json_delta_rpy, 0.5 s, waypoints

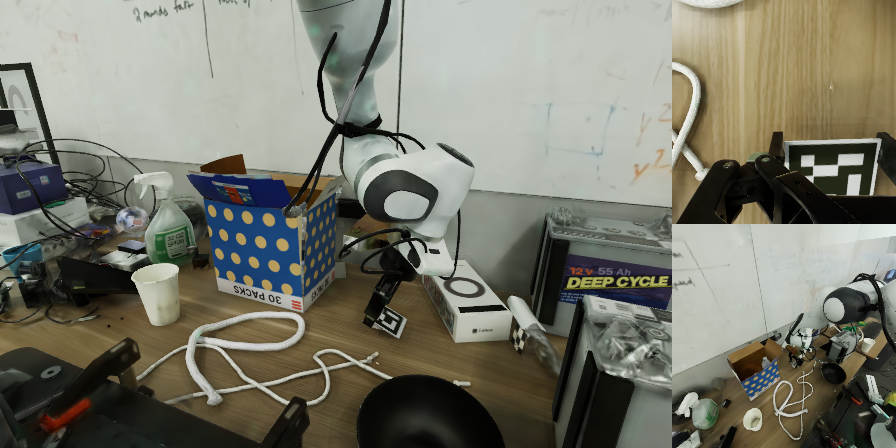R 583 -44 35, 2 38 -92, 100 1 2, 66. Camera -5 -249 451, 84 41 -35, 43 -90 -2

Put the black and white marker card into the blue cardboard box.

{"arm": {"position": {"x": 44.2, "y": 46.5, "z": 212.1}, "rotation": {"roll": -3.7, "pitch": 4.9, "yaw": 1.9}, "grip": 0.31}}
